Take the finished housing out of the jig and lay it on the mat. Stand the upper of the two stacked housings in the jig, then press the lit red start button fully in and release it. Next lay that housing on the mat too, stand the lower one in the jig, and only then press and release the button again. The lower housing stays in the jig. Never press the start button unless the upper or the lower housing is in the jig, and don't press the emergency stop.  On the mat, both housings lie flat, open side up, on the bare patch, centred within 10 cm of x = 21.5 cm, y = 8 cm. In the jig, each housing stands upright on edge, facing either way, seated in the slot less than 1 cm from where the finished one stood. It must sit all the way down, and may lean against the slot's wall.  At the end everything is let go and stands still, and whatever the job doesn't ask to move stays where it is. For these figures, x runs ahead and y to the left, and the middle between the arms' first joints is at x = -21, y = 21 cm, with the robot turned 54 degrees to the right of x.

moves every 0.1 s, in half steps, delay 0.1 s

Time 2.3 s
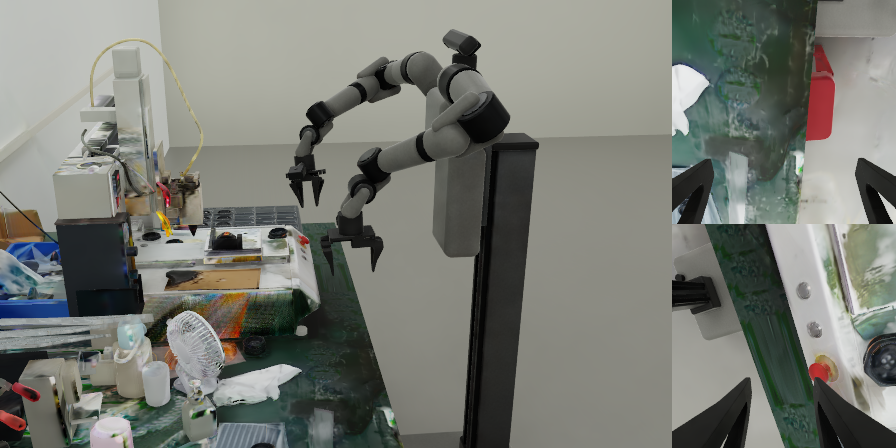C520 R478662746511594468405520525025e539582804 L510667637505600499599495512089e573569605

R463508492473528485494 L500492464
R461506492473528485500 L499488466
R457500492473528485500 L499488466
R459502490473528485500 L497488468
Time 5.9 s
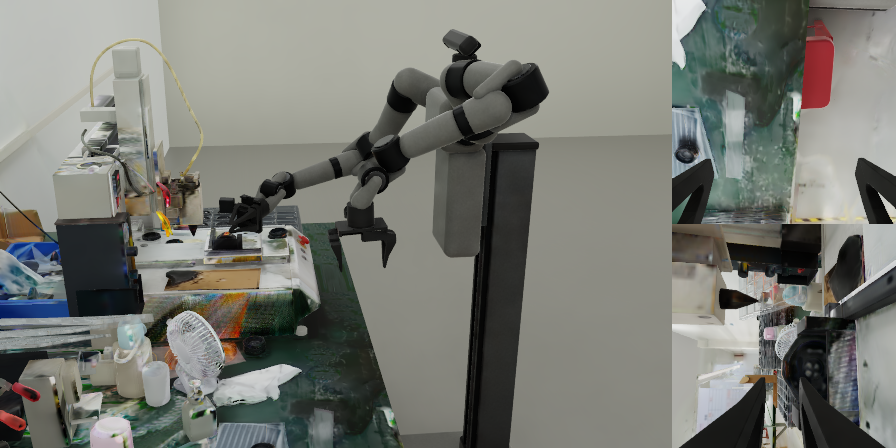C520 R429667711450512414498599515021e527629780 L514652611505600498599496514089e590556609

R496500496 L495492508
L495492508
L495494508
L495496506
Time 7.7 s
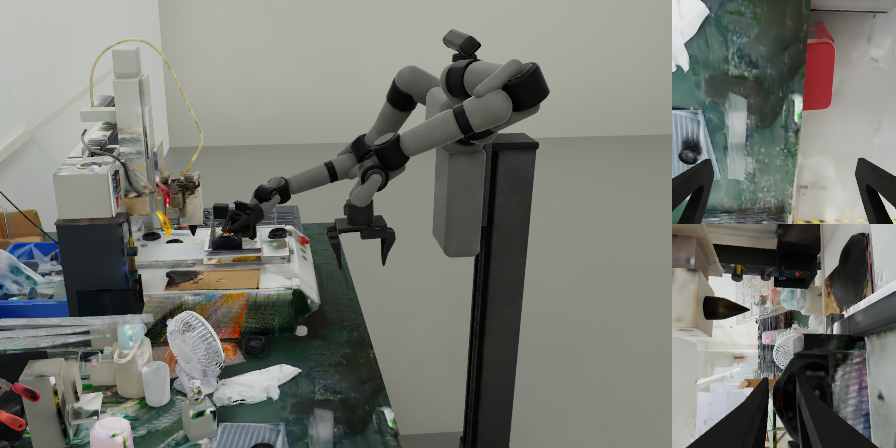C520 R426669705449513415498599516010e523629774 L514651612504600499599496513089e591556609

R503500494
R504502496500498500491
R504502496500498500491
R504500496500498500492
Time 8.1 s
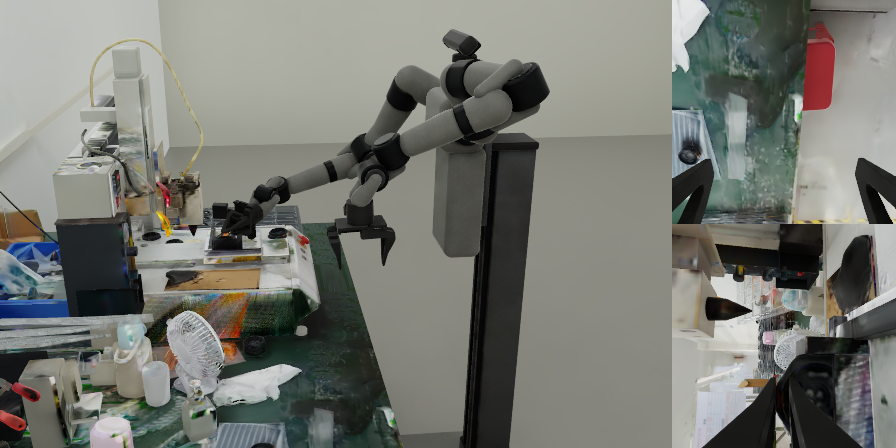C520 R426668704449512415498599515008e523629773 L514651612504600499599496513089e591556609

R504502496500500500492
R504500496500500500492
R500494498
R498484498
R498466498
R498450498
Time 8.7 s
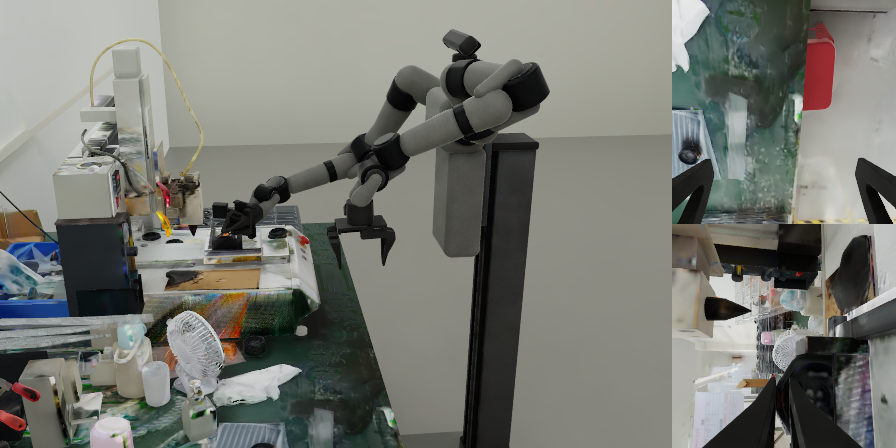C520 R426668704449515415499598518008e523629774 L514651612504600499599496513089e591556609

R499430492496498502492
R496428498
R496456502
R493482505
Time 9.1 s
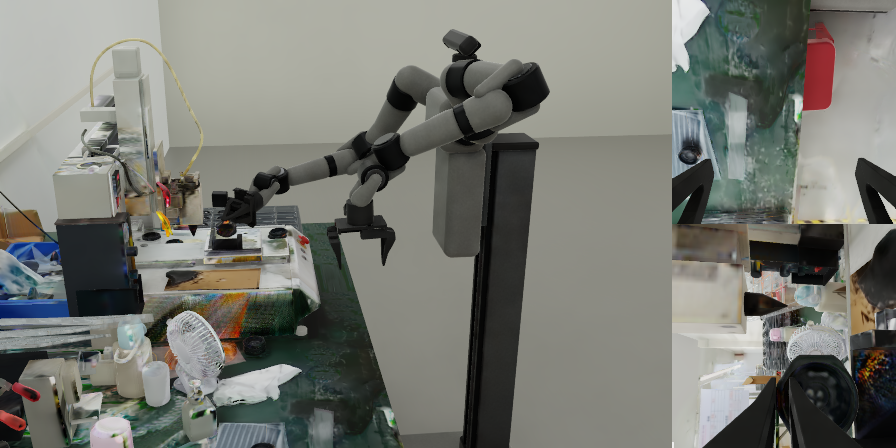C520 R427656701451512413497599515008e524628777 L514651612504600499599496513089e591556609

R493498511
R493500511
R493500509
R493500509
R495500508
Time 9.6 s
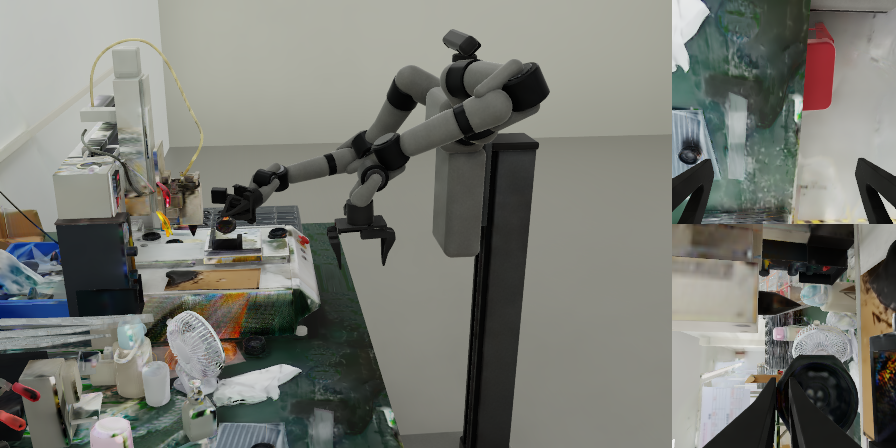C520 R426656702451512414497599515008e524628777 L514651612504600499599496513089e591556609

R495500506
hold
hold
hold
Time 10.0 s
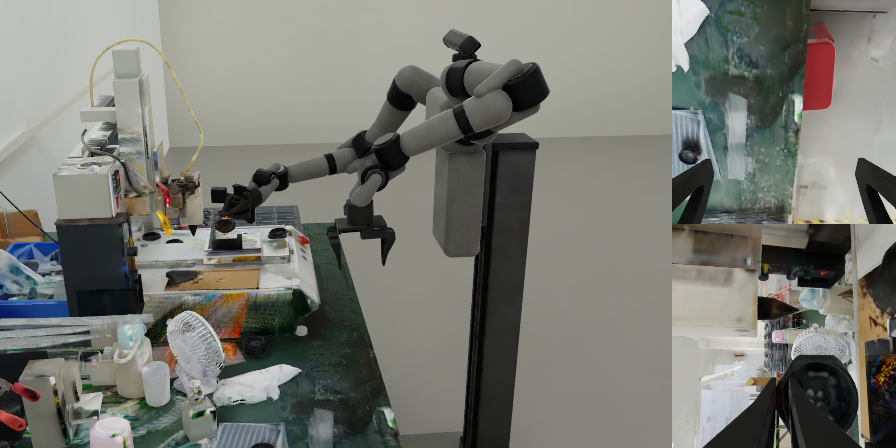C520 R426656703450512414497599516008e524627777 L514651612504600499599496513089e591556609

hold
R516504484505492507492
R532508467513486513492
R547512451520480518492
R550508441520478522492
R550510443522478522492
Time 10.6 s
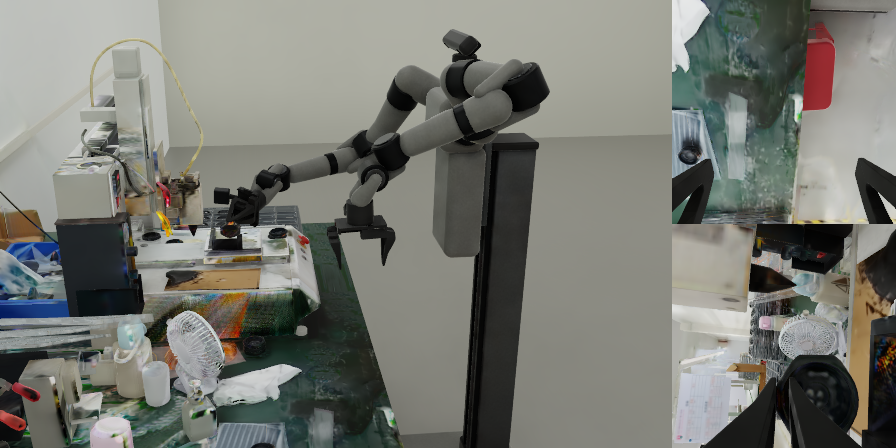C520 R434660694459519411483595528008e524627778 L514651612504600499599496513089e591556609

R550510445522478520492
R548506447522478522492
R548504445522478522492
R548506447522480522492
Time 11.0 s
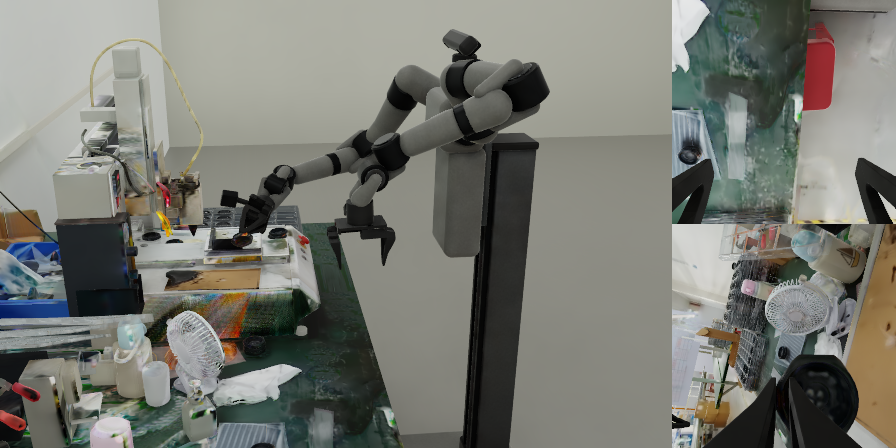C520 R443662685468526409468587537008e524627777 L514651612504600499599496513089e591556609

R548508445522480522492
R548508445522478522492
R548506445522478522492
R548502441520478522492
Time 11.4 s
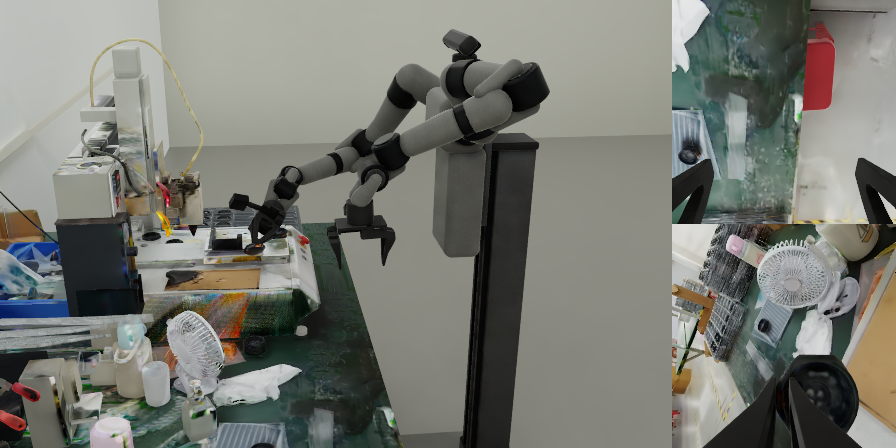C520 R453666675477539411449573545008e523626775 L514651612504600499599496513089e591556609

R548502441520478522492
R548506443520478522492
R548508443520478522492
R550514447520478520492
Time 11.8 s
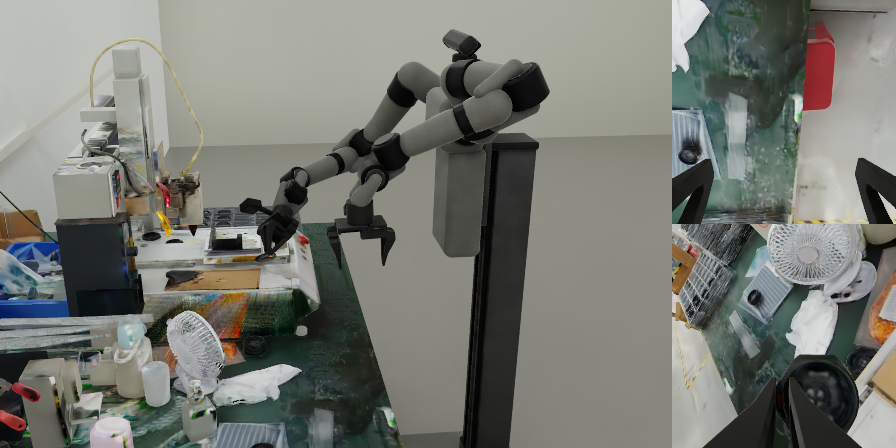C520 R462669664483549414434559546008e521625771 L514651612504600499599496513089e591556609

R552518447518480518492
R549522449518482518492
R549526451518482518492
R549530455516482516492
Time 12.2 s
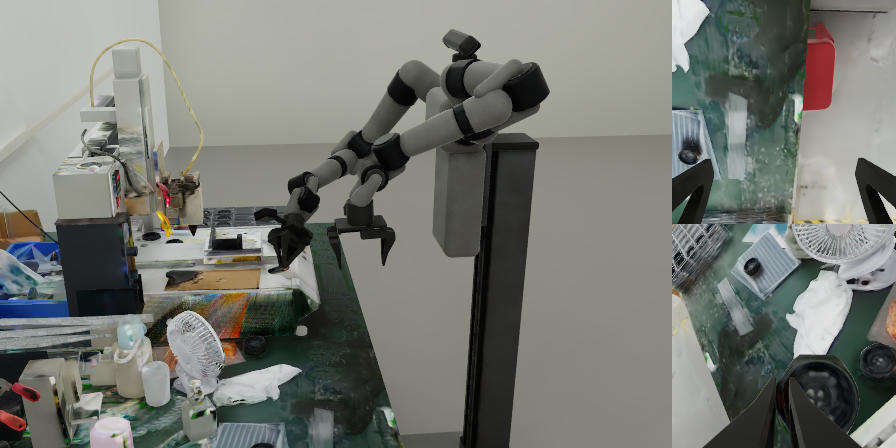C520 R472674655487557419422545544008e519625765 L514651612504600499599496513089e591556609

R546536460516484516492
R546542462516484516492
R546540460515484514492
R544540462515486514492
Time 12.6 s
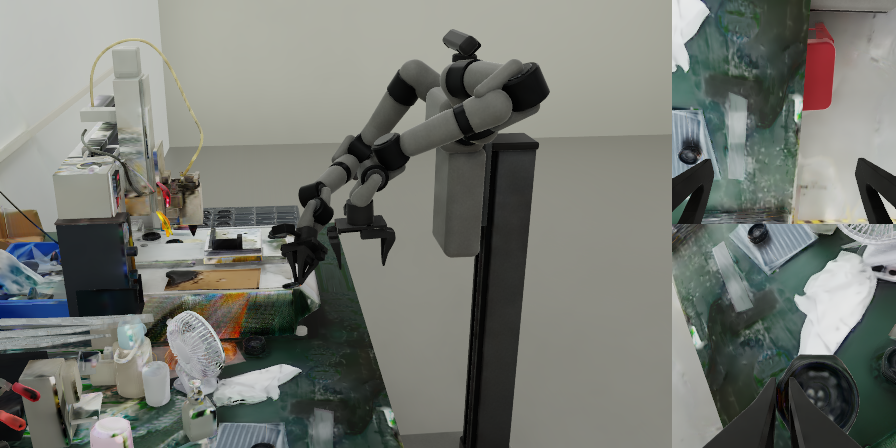C520 R481682648489564424414532540008e519627758 L514651612504600499599496513089e591556609

R544544464515488514492
R548546465513486511492
R548550467513486511492
R548550467513488511492
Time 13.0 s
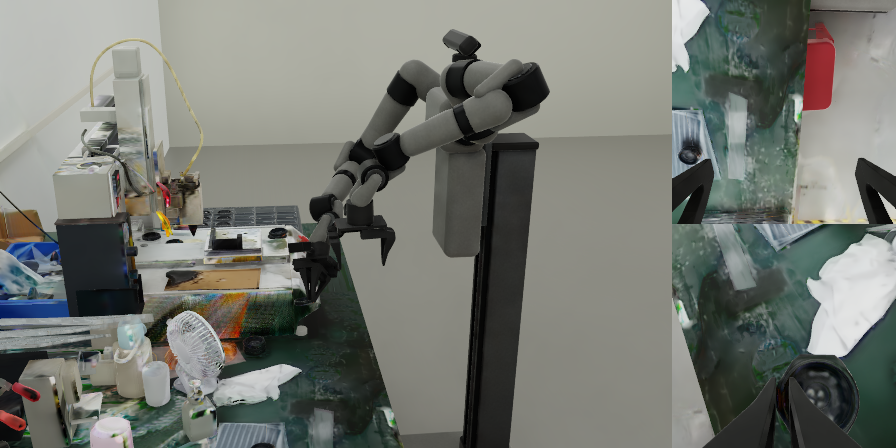C520 R488692642489570429408521535008e519629750 L514651612504600499599496513089e591556609

R548548465513488511492
R548546463511488511492
R546546464511488511492e523526454
R546548466511488511492e525528454
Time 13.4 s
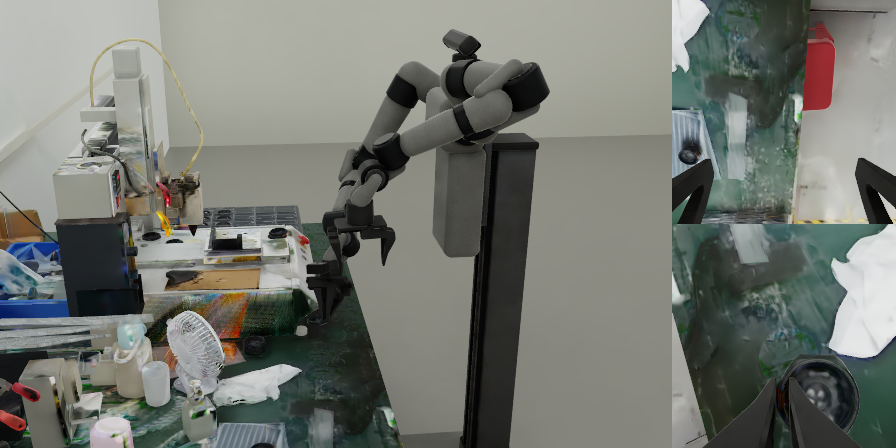C520 R496702636487575435405510529008e522632742 L514651612504600499599496513089e591556609

R550552467511488509492
R543556470511488507492
R533554471509490507492
R520532478504492504492
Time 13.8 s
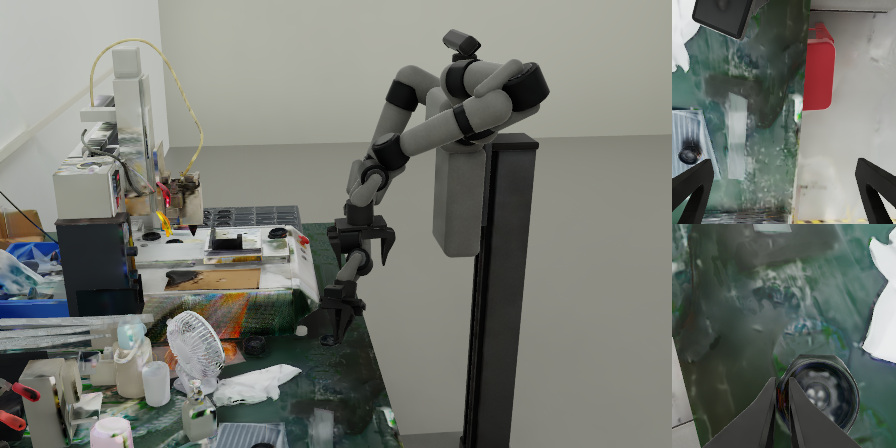C520 R502713632487579440403503524008e526635734 L514651612504600499599496513089e591556609

R518528482502494504492
R509532487502494504492e518514478
R513536491504494502492e520514480
R515528491
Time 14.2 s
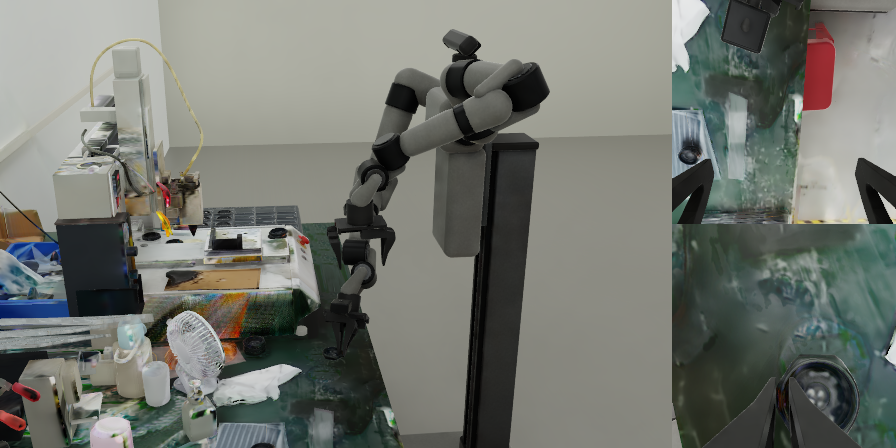C520 R504720630487580442402500521008e528636729 L514651612504600499599496513089e591556609

R509518491
R505514490500498502492
R503514494
R505510494
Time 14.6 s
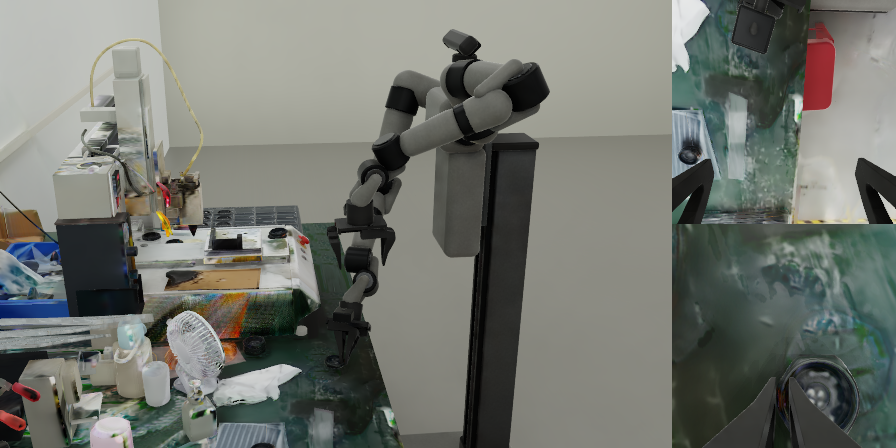C520 R504723630487581442402498521008e530637726 L514651612504600499599496513089e591556609

R503508492
R503508494500496500493
R505510494
R503506494
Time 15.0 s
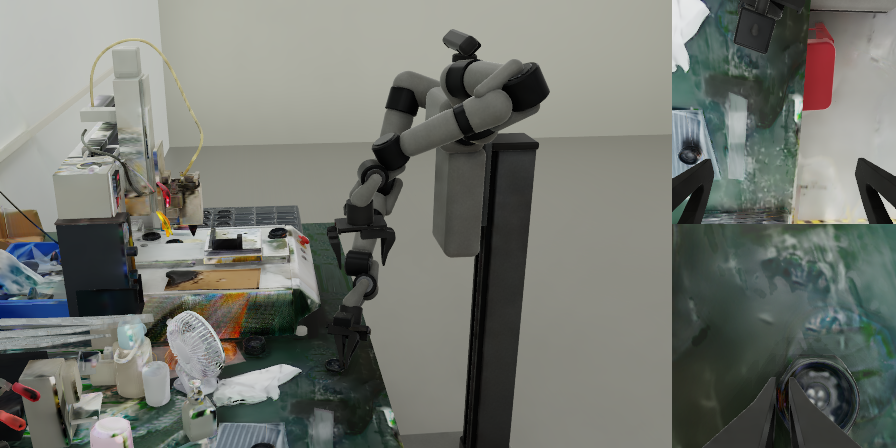C520 R504725629487581443402498520008e530637725 L514651612504600499599496513089e591556609

R505502494
R503500494
R502498496
R502498496
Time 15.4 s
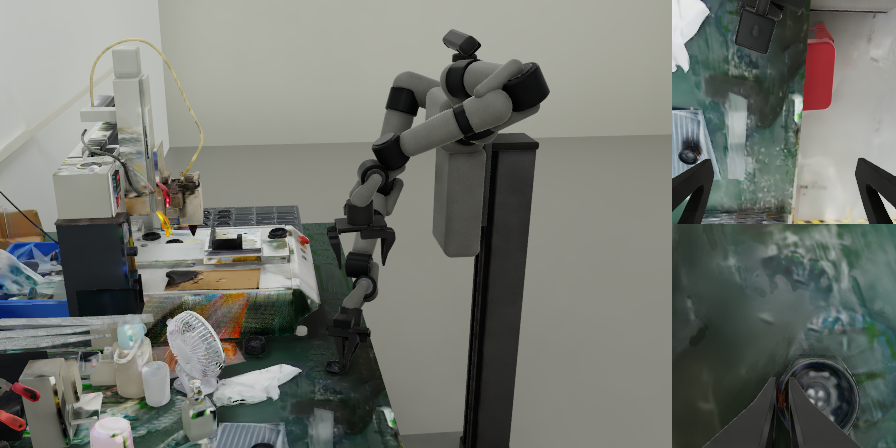C520 R504725629487581442402498520008e531637724 L514651612504600499599496513089e591556609

R504498496
R504498496
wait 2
R502500500500500500514
R502500500500500500514
R500476500500500500512
R498452502
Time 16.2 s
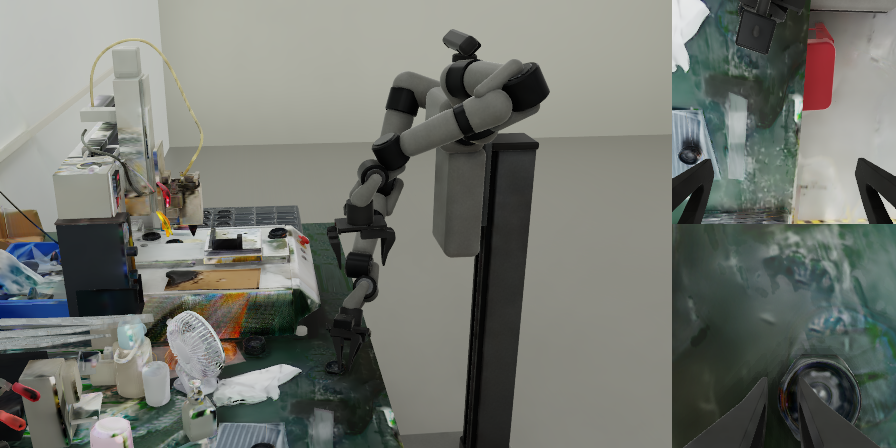C520 R506724629488581442402500519020e530637726 L514651612504600499599496513089e591556609

R487428527
R474416556
R467418583504504504500
R465420591506504505500e478488600
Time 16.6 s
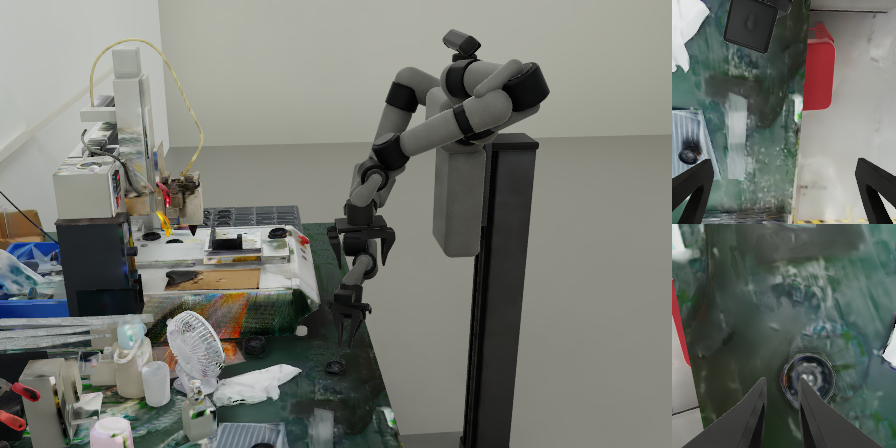C520 R504707635488580441402500519020e525635738 L514651612504600499599496513089e591556609

R467420589504504502500e488488597
R465422589502506502500
R468432593504506502500
R464434597504506502500
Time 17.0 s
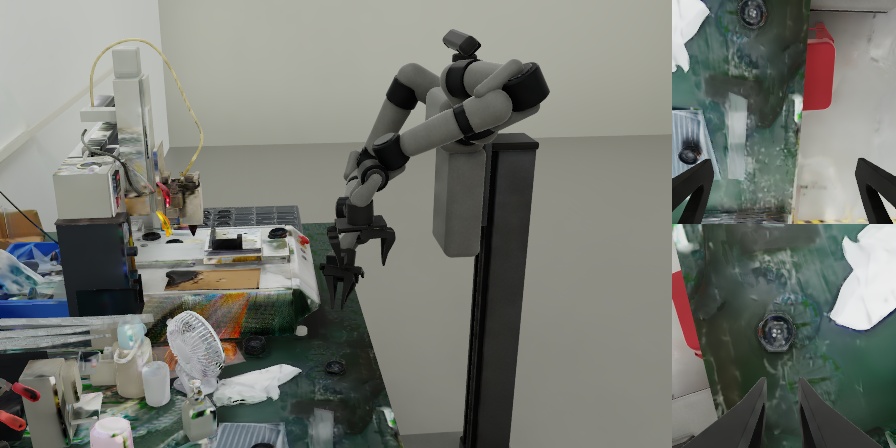C520 R500691651487580442402499521020e523632756 L514651612504600499599496513089e591556609

R463444587504508502500
R468458577504506502500e512488564
R475468568504506502500e518496556
R481470564
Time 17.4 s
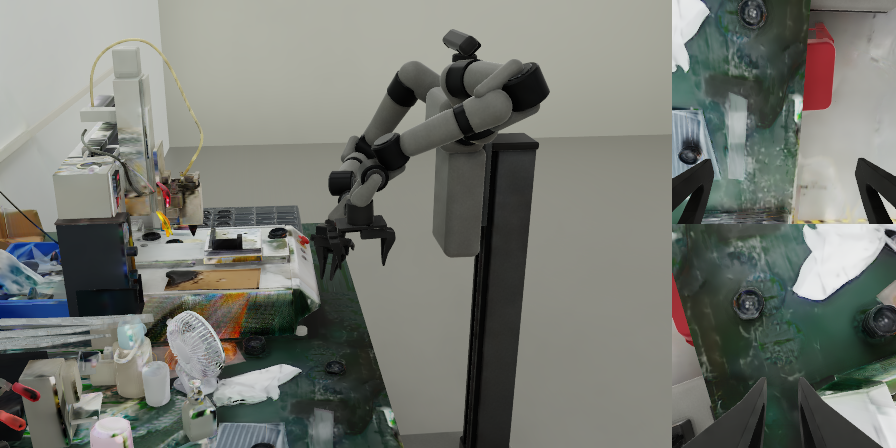C520 R492680667482580443403497526020e523626771 L514651612504600499599496513089e591556609

R483476569502506500500
R477472570502506500500
R471470567502508502500
R475472568502508502500e519480550
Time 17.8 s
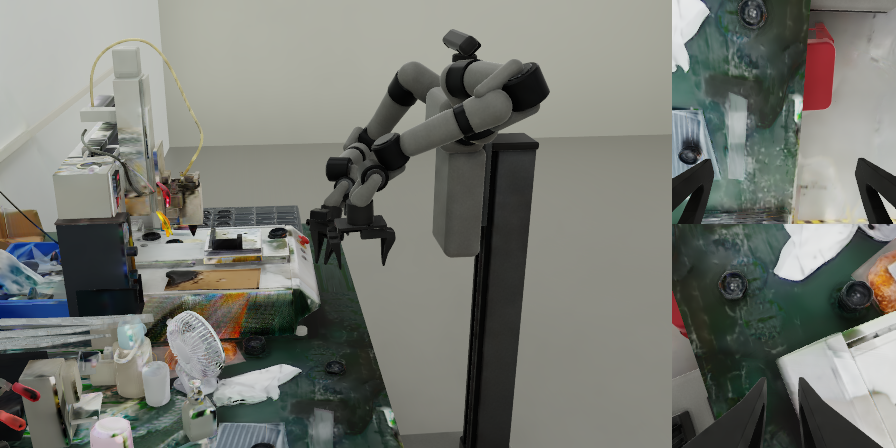C520 R488674680480581445405496530020e526622781 L514651612504600499599496513089e591556609

R477476568500508502500e523482551
R479482570502508500500
R483492573502508498500
R479484568500510500500
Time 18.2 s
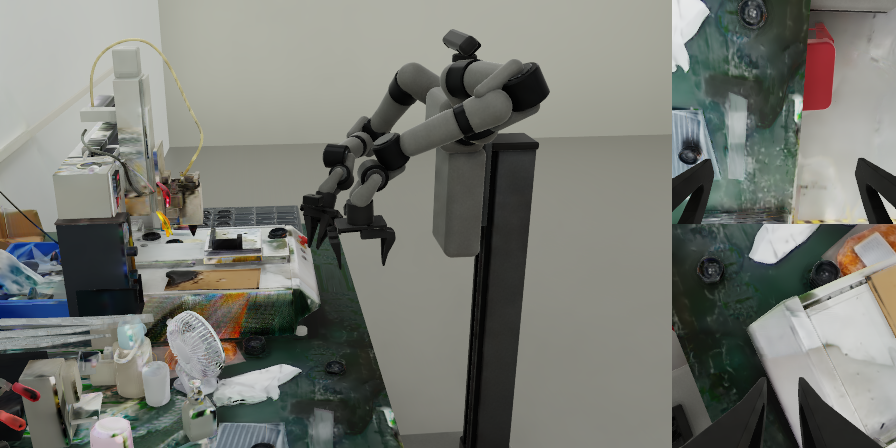C520 R484671691476581446406495534020e530617790 L514651612504600499599496513089e591556609

R479486570502512502500
R481492570502512500500
R481496570502512500500
R479496572502512502500
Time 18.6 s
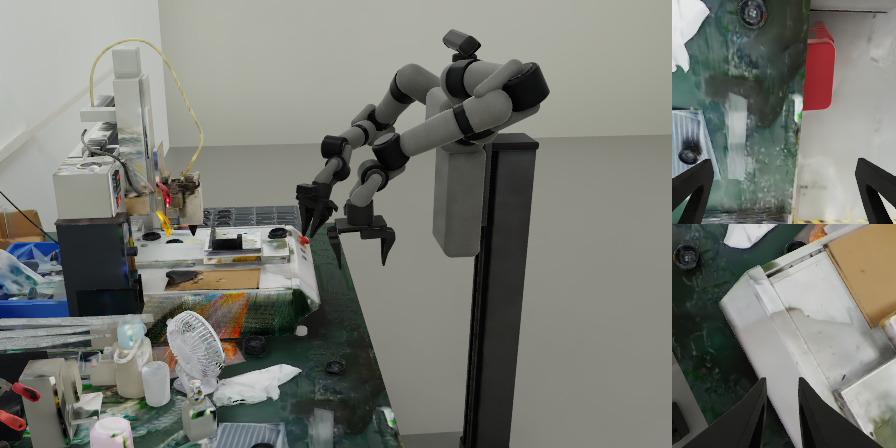C520 R479669705471581449409494542020e534610798 L514651612504600499599496513089e591556609

R483498571500514500500e525446535
R483500573500514500500e523442530
R478500576504514502500
R472502582506516503500
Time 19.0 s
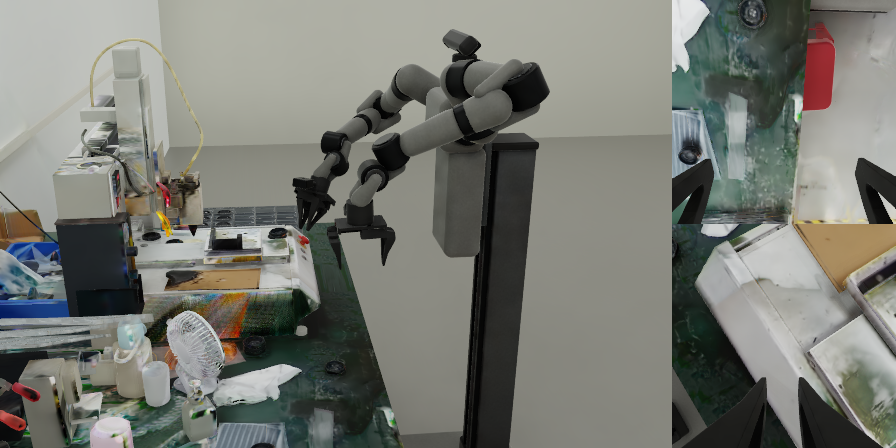C520 R476668719466581451413494550020e540600805 L514651612504600499599496513089e591556609

R474502578504516502500
R476502578502516502500
R480506578502518500500
R476506578502518500500
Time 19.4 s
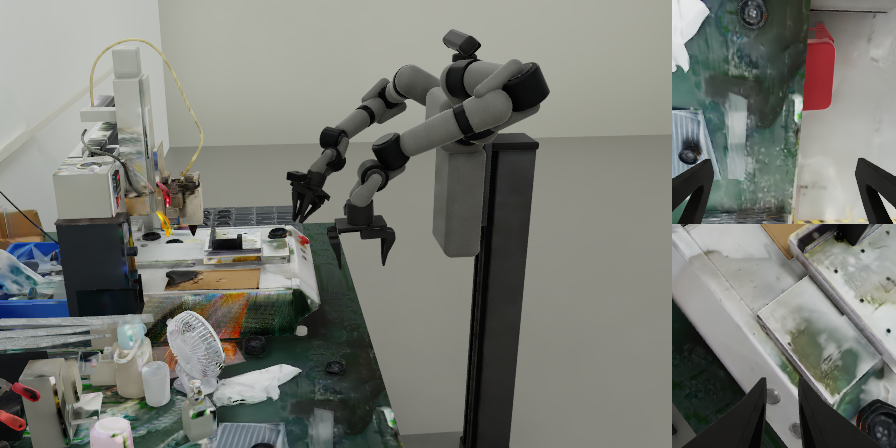C520 R472668733460580456419492558020e544592808 L514651612504600499599496513089e591556609

R476504578502516502500e515456508
R478504576502516502500e516456506
R487500551504510500500
R480496540502508504500
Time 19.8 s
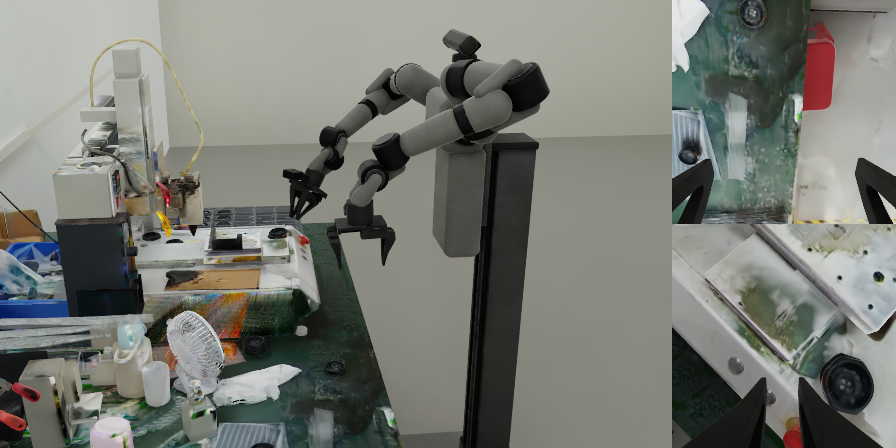C520 R469670745456581461424491565020e546587809 L514651612504600499599496513089e591556609

R480502538500508502500
R481506544502510502500
R489506531502508500500
R493512513
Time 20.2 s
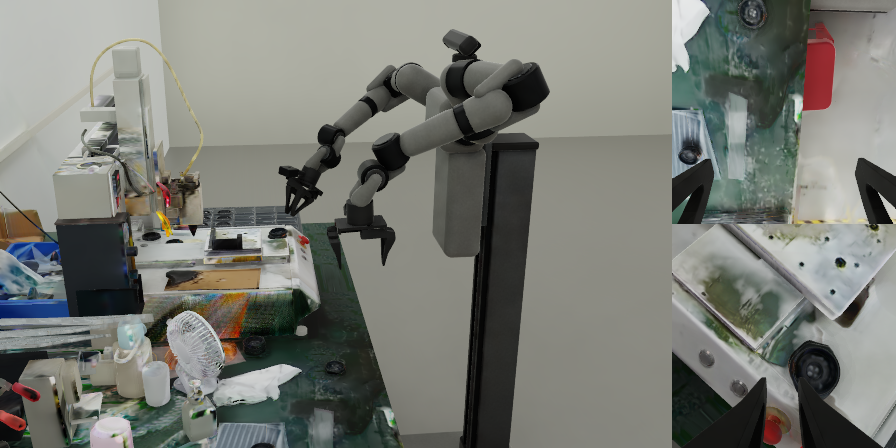C520 R466671750454581463427490568020e547586810 L514651612504600499599496513089e591556609

R491518507
R491520507
R492516501
R492512503
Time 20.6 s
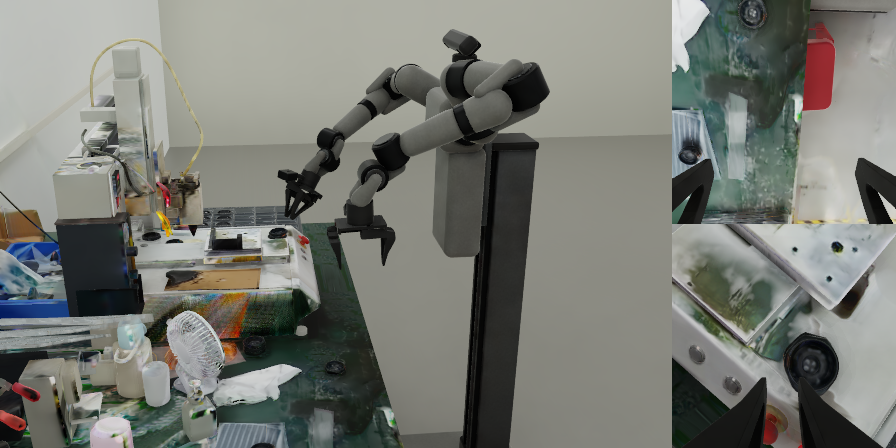C520 R466674751454581463428490568020e547588809 L514651612504600499599496513089e591556609

R492510501
R494510501
R492510503
R494510503
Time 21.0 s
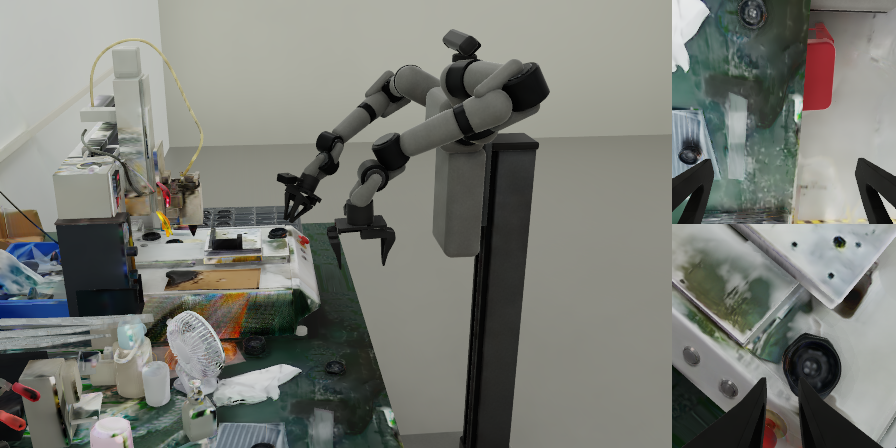C520 R465677751454581463428490568020e546590809 L514651612504600499599496513089e591556609

R494504503
R496500502
R494498501
R494498503
R496498504
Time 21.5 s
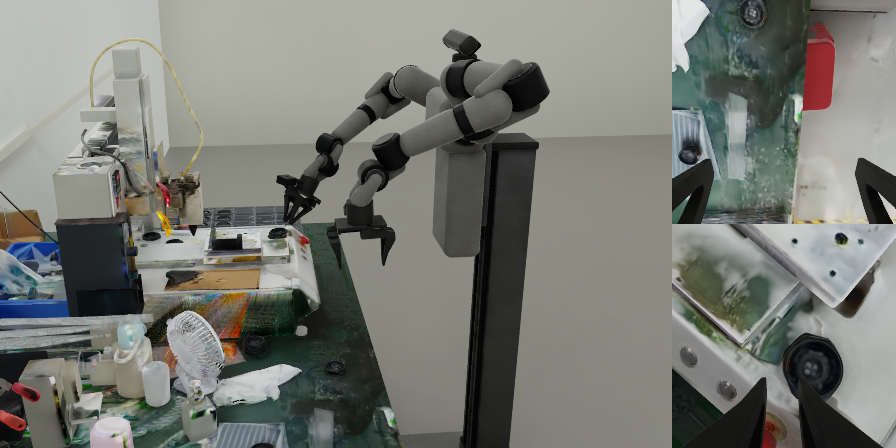C520 R465677751454581463428490569020e546591809 L514651612504600499599496513089e591556609

R498498504
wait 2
R494504497502508500500
R490508497502514498500
R487514491504522496500
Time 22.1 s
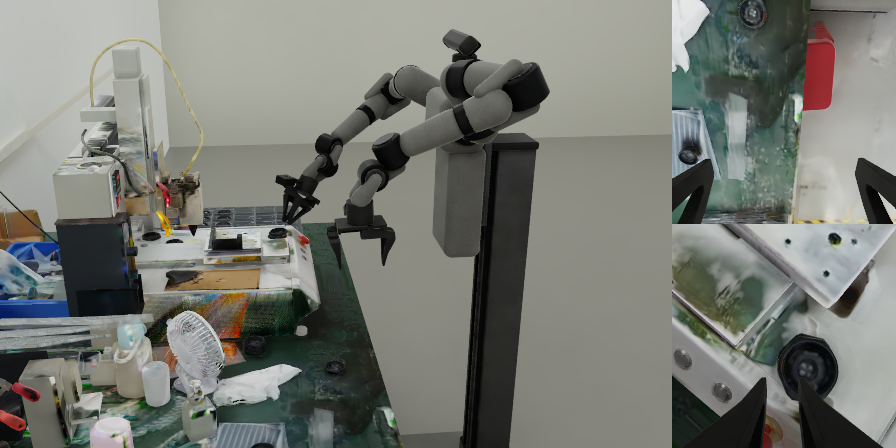C520 R464678751452581466431489571020e545593808 L514651612504600499599496513089e591556609

R485518490506526497500
R485522486504524496500
R485524486502520496500
R491526491502512496500
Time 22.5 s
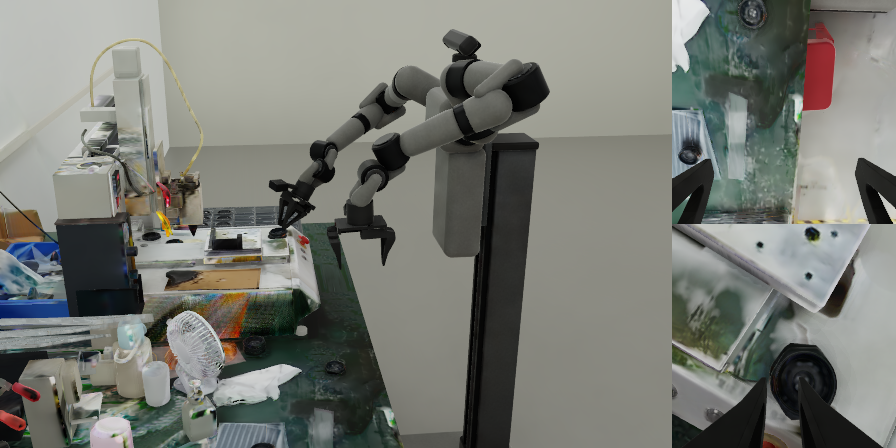C520 R460681750448583478444487581020e541599806 L514651612504600499599496513089e591556609

R495524491
R498518498
R500514500
R502510500500500498496
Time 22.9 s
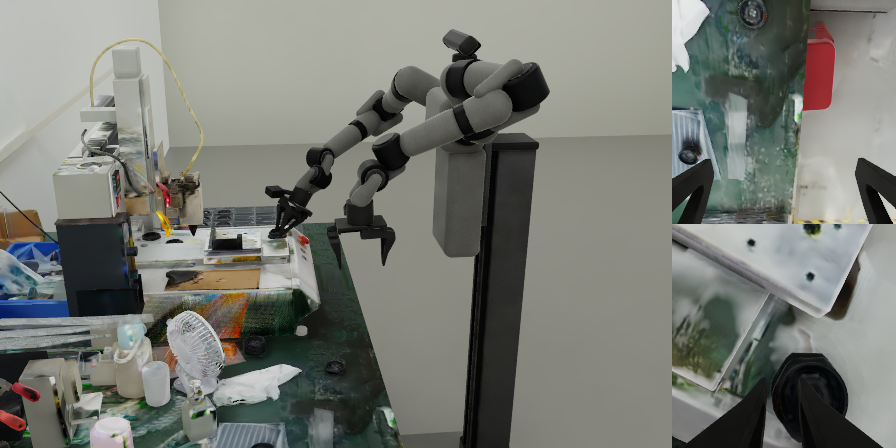C520 R459685749449583479445487583020e540604804 L514651612504600499599496513089e591556609

R502510500
R502508502502500500493
R502508500500500500495
R504506498500500498495
